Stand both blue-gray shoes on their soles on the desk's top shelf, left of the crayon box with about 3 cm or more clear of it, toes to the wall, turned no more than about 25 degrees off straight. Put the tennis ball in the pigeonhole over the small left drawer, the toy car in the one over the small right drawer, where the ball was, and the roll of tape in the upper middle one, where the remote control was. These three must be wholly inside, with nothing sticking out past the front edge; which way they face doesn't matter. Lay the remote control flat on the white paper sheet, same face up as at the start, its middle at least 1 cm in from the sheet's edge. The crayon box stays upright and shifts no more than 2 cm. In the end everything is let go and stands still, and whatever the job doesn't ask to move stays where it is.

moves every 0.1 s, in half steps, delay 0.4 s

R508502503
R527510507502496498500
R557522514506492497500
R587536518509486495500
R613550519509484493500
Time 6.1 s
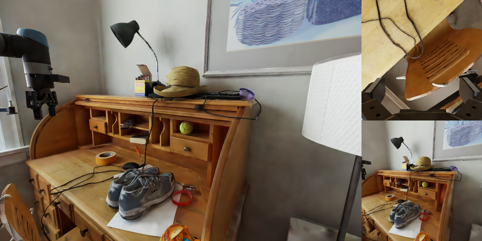C510 R370525392501600500527500404085

R633560513509480489500
R649570503511478487500
R658578490510474485500
R664586474508474483500
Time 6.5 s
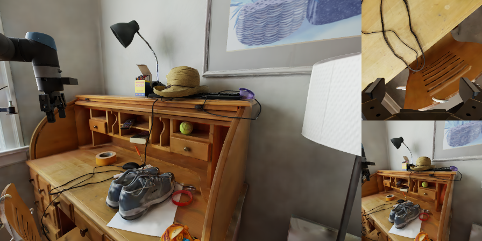C510 R382529395504600505533503406085

R662590458506474479500
R655592443505474476500
R645590432503474476500
R629588424499474476500
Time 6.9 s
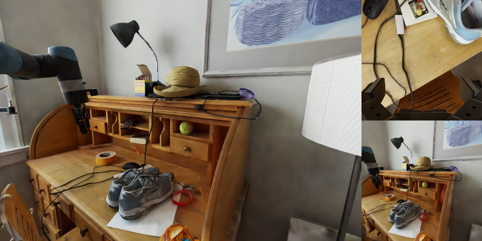C510 R410541395512598512547505412085

R612582418496476477500
R592576418494478479500
R575566424494482481500
R556556434494486485500
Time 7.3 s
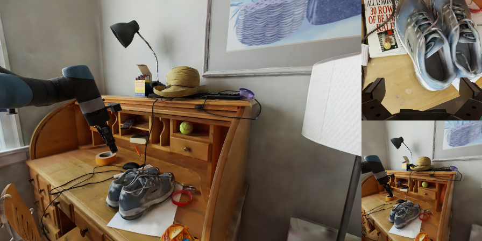C510 R439556385525595518561499421085

R538542450495488489500
R518528468496492496500
R504518486
R496510498
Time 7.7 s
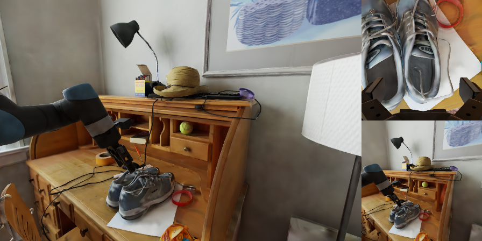C510 R457568370537591519570487430085

R494508499
R494508499
R494508499
R496506500
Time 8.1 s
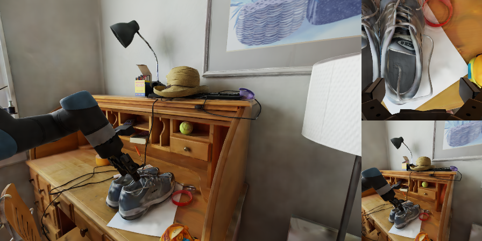C510 R461571365540590519573482434085

R496504500
hold
hold
hold
hold
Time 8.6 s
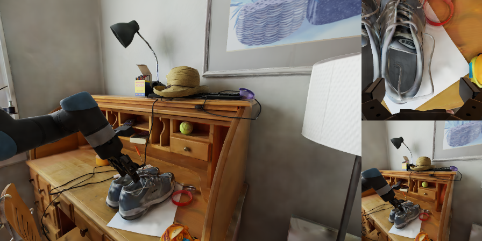C510 R461572365539590519573483434085

R500500500500500500460
R500500500500500500460
R500500500500500500460
R500500500500500500464
R500500500500500500479
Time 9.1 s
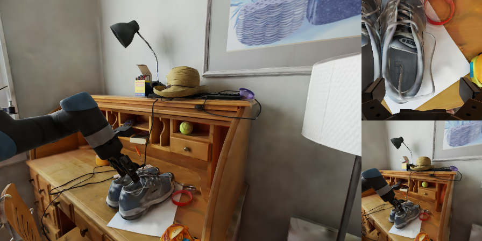C510 R461572365539590519573483434084

R500500500500500500489
hold
hold
hold
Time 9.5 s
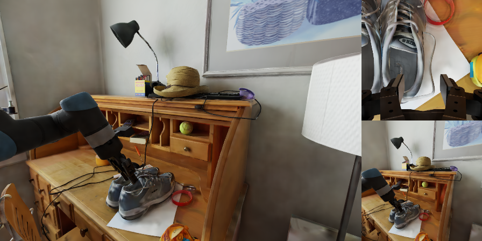C510 R461572365539590519573483434037

hold
R513522506502502498500
R538572520504504498500
R557620533506504499500
R549614532504504498500
R524560517
R507514507
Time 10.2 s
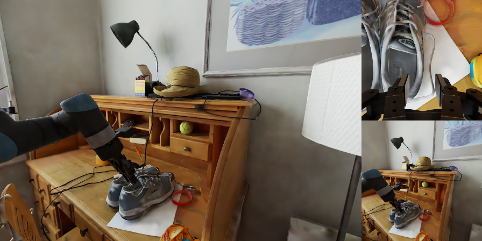C510 R462575365539590519572483433031

R504496502
R504496502
R502496502
R502498502
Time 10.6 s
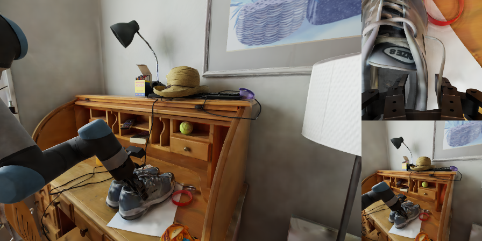C510 R469591369540589520570484431031

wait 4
R502498500500500500469
R502498500500500500469
R500498500500500500470
R500500500500500500486
R500500500500500500491
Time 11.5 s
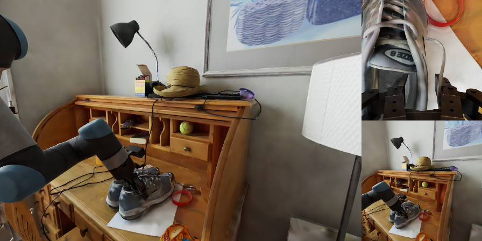C510 R469591370540589520570484431030

R500500500500500500492
R498500500500500500492
hold
R501482494
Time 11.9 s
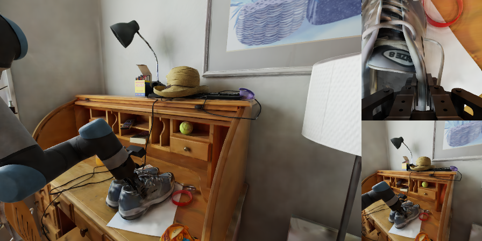C510 R469591370541589520570484431008

R500440478
R497388459
R488354448
R481356452
R484396466
R492448485
R500484496
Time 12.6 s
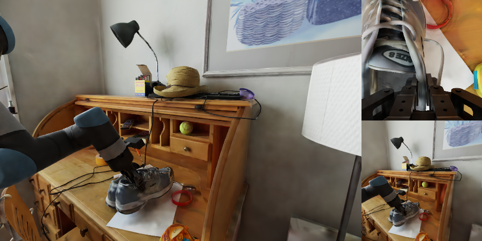C510 R468579365540589520571484431008

R502496498
R502496498
hold
hold
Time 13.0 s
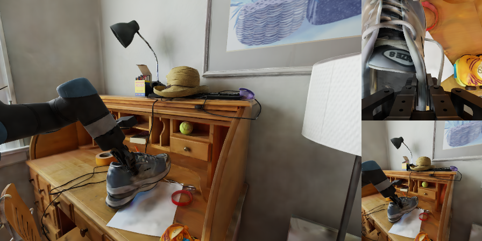C510 R465563360540589520571484431008

R498494504
R484484516498504504492
R462468536495508508492
R438450553492514513492
R414432563489518513492
R392416566485522512492
R370404564481524510492
R351392554479526506492
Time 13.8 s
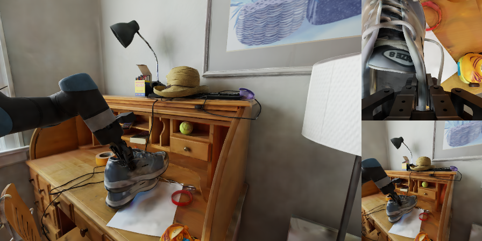C510 R461559364538591517569485429008

R339386538478526502492
R329382521476526495492
R329382501477524491492
R333384481477524485492
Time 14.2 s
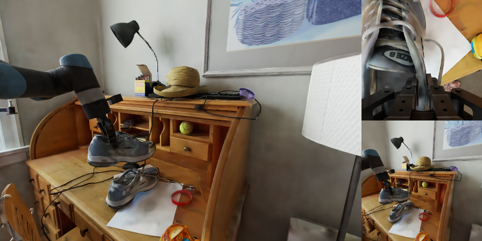C510 R440544376532595503560483422008

R345390464480520480492
R362398454484518478492
R383412449488512479493
R407428451490510481493
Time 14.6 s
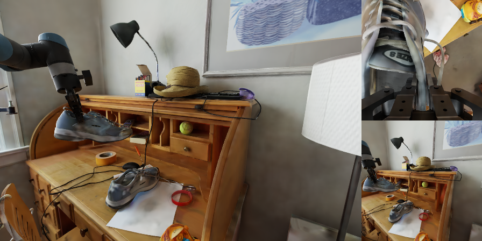C510 R409523379533593484546469417008

R432448458494506483493
R461466473495504487493
R483484488499502494493
R496496498
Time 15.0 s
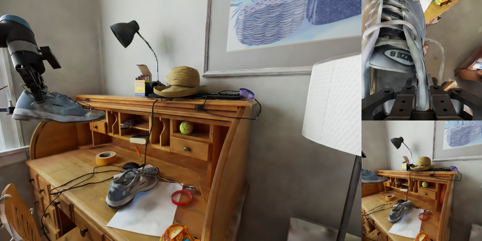C510 R385505370542586471532456416008

hold
hold
hold
hold
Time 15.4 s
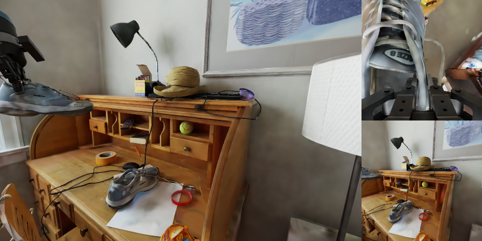C510 R377500366547582468527452416008

R505494509
R516476536504494500493
R532454576506488501493
R545432620510480501493
R554422661512476503493
R556416698516470504493
R553422729518468504493
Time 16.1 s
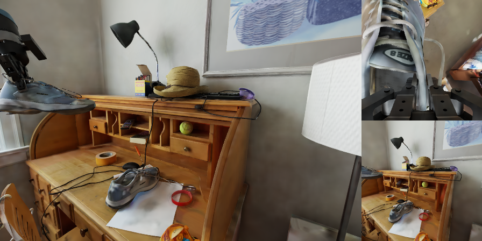C510 R379497370548583470528453416008

R542432754518466504493
R526448771518464504493
R507464775518462504493
R490484771518464504493
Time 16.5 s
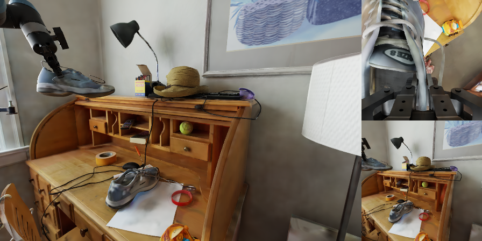C510 R388483400550585485542461418008

R474500753515466506493
R463512725513470506493
R459518687512474503493
R462520643508480503493
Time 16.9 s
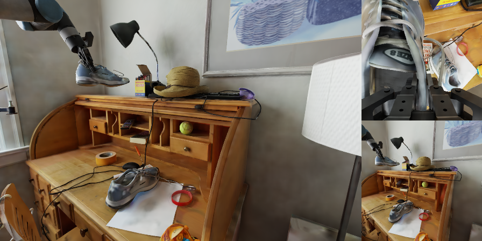C510 R393473448549587507561471426008

R472518587504488502493
R485510541
R497506512
R500504504
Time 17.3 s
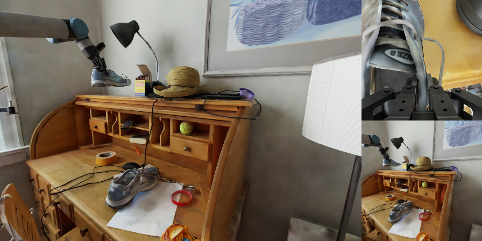C510 R387474487544587523574479436008

R500506502
R500506504
R500504504
hold
